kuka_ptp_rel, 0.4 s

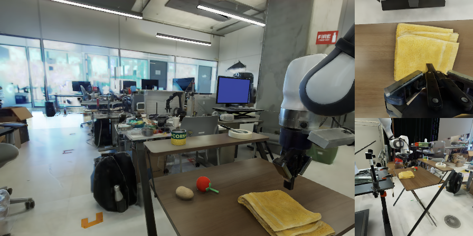R joints 6 30 -1 -126 -2 156 7, 543 50 106, -1 -1 -100, 0 100 -1, 0. Camera 264 527 367, 90 -40 -18, -40 -92 4

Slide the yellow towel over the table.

PTP_REL {A1 0.06, A2 7.97, A3 -0.08, A4 3.68, A5 -0.01, A6 4.27, A7 0.11}
GRIP(0.3)
